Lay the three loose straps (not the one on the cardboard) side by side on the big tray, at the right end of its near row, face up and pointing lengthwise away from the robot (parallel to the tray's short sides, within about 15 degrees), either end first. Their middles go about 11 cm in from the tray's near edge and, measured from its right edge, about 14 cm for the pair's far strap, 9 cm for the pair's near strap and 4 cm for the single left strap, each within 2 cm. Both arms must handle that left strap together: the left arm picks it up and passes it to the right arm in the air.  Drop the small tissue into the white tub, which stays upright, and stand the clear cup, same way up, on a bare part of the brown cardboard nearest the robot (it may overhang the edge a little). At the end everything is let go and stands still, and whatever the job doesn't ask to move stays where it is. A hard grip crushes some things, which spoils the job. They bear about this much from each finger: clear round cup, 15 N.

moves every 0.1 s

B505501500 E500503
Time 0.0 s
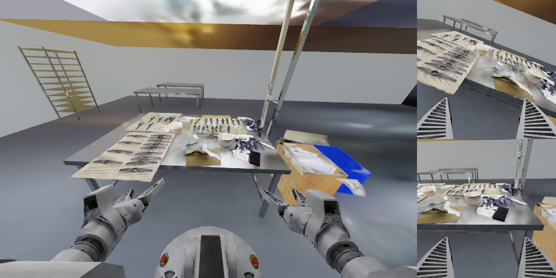C529 R573604332499536593600502500119e552562170 L446603334501535594594468511119e460564170 E500530

B510501499
B515502499
B518502499
B520503499
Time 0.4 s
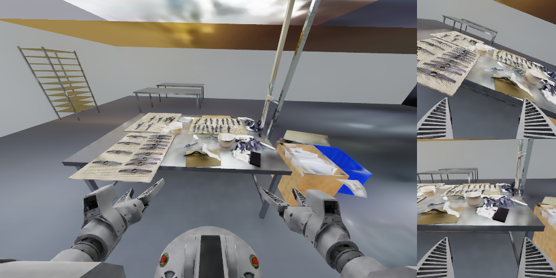C529 R570604334499536593600502501119e550562172 L443603335501535594594468511119e459564171 E500530

B521503499
B521504499
B521504498
B521505498
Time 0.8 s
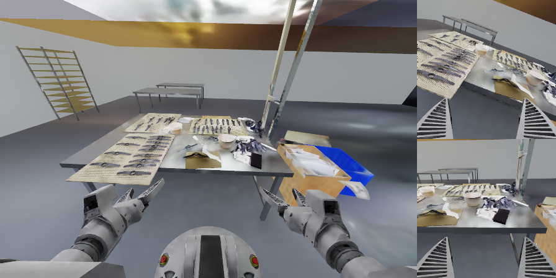C529 R572601336499536593600502500119e551560174 L444600338501535594594467511119e459561174 E500530

B521505499
B521505498
B521504498
B521504498
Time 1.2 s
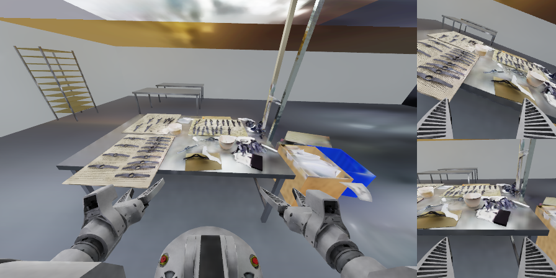C529 R566603336499536593600502500119e545561173 L438602338502535594594467510119e453562174 E500530

B521504498
B521504498
B521505498
B521505499
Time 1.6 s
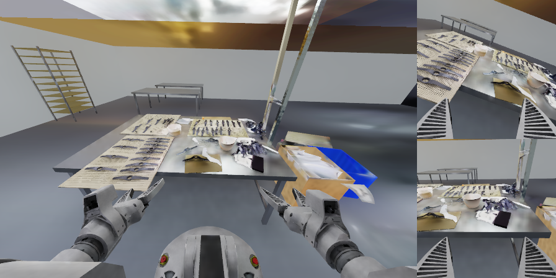C529 R570604335500536593600502500119e548563172 L443604337502535594594467510119e457564173 E500530

B521505499
B521504498
B521504498
B521504498
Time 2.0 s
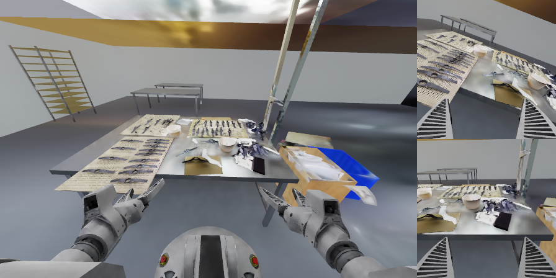C530 R570605336499536593600502501119e550563174 L442604337501535594594467511119e458565174 E500530

B521504498
B521505499
B521505498
B521505498
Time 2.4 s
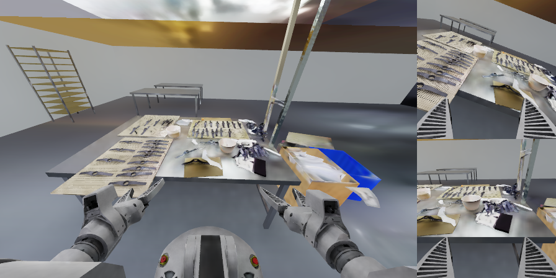C529 R570601337499536593600502500119e550560174 L443601338501535594594467511119e458561174 E500530

B521504498
B521504498
B521504498
B521504499
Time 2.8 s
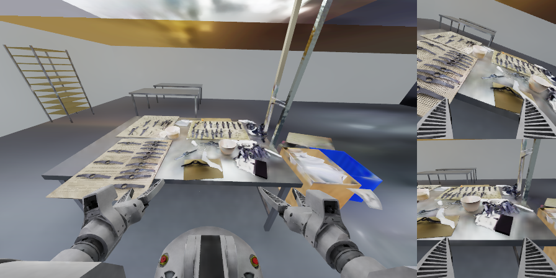C529 R571604336500536593600502500119e549563174 L443603339502535594594467510119e458564175 E500530

B521505498
B521505498
B521505498
B521504498
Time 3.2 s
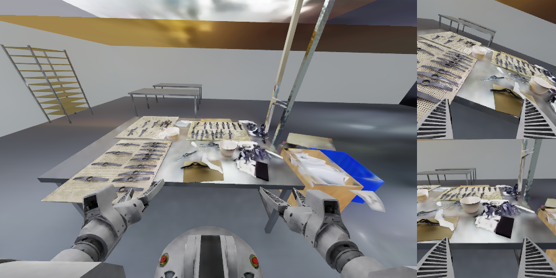C529 R574602333499536593600502500119e554561171 L447602335501535594594467511119e462562171 E500530

B521504499
B521504499
B521504498
B521505498
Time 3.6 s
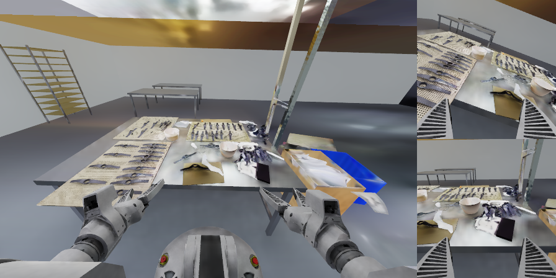C529 R570603337500536593600502500119e549561175 L443602339502535594594467510119e457563175 E500530

B521505498
B521505498
B521504498
B521504498
